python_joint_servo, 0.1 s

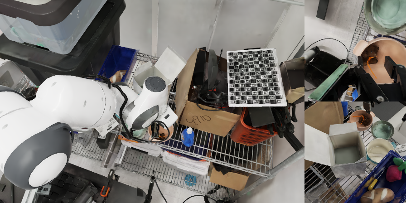R joints -16 35 -5 -111 5 147 44, 586 -214 108, 2 1 -100, 92 38 2, 43. Camera 158 -366 1038, 51 20 -84, 37 -93 1
arm.servo_j([-0.272, 0.613, -0.082, -1.940, 0.090, 2.569, 0.770])
arm.gripper.move(0.043)

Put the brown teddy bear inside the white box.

arm.servo_j([-0.240, 0.694, -0.127, -1.818, 0.129, 2.509, 0.957])
arm.gripper.move(0.047)
